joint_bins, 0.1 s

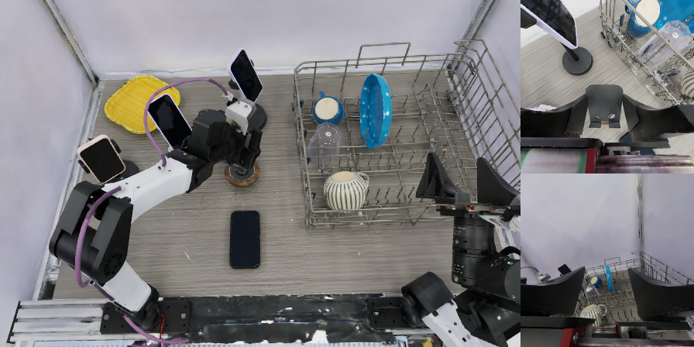R joints 27 1 28 4 29 -3, 177 -308 373, 89 -9 44, 1 -98 -21, 87. L joints -29 94 55 8 6 3, 394 72 128, 70 -50 -51, -58 -82 1, 68. Camera -161 16 945, 50 2 -87, -1 -100 -3

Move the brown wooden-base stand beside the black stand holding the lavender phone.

128 128 128 128 128 128 255 127 137 139 126 129 129 81
